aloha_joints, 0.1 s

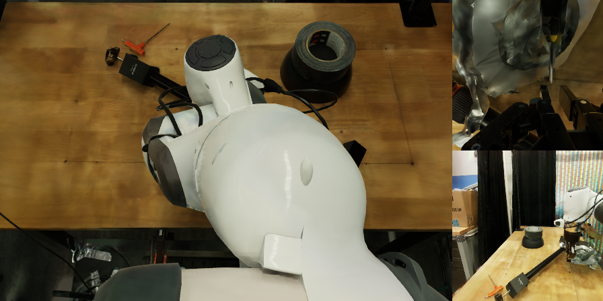R joints 28 -19 -30 -164 -24 145 12, 353 -7 31, 1 -10 -99, -11 99 -10, 14. Camera 3 -22 817, 41 3 -91, 7 -100 0
[0.486, -0.331, -0.528, -2.860, -0.424, 2.534, 0.211, 0.18]

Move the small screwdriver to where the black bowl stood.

[0.479, -0.284, -0.536, -2.880, -0.442, 2.603, 0.218, 0.18]
